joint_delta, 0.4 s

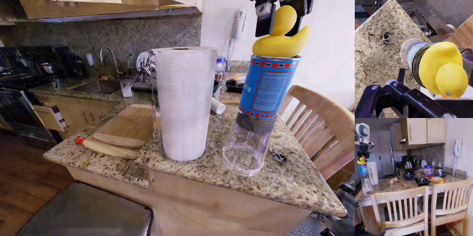R joints 9 -3 13 -94 12 84 26, 441 251 294, -21 12 -97, 7 99 11, 88. Camera 328 543 303, 70 -49 -53, -58 -81 -2

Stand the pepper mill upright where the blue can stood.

R500504502506498497501501
